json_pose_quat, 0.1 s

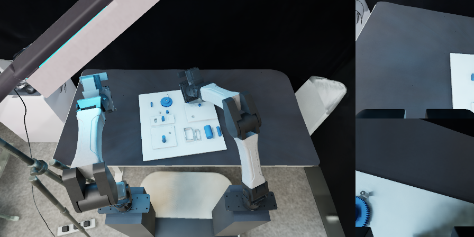R 506 -22 36, 62 28 -73, 41 -91 -1, 28. L 329 317 197, 70 15 -70, 21 -98 0, 0. Camera -194 41 917, 55 -1 -84, -2 -100 0
{"right": {"position": [0.506, -0.022, 0.036], "rotation": [0.078, -0.911, -0.192, -0.356], "gripper": 0.028}, "left": {"position": [0.329, 0.317, 0.197], "rotation": [0.039, -0.917, -0.098, -0.384], "gripper": 0.000}}

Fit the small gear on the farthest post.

{"right": {"gripper": 0.000}, "left": {"rotation": [0.039, -0.918, -0.098, -0.383]}}
